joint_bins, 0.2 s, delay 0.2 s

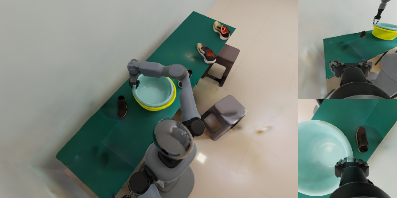R joints -133 -57 84 64 18 22 -67, 612 -255 161, 5 4 -100, 71 70 7, 31. L joints 161 -85 -71 -131 -33 -18 37, 92 334 124, 78 -21 -59, -27 -96 -1, 103. Camera -35 185 1388, 34 -33 -88, -69 -72 0

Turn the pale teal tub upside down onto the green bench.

144 150 132 147 127 129 133 0 128 128 128 128 128 128 128 255
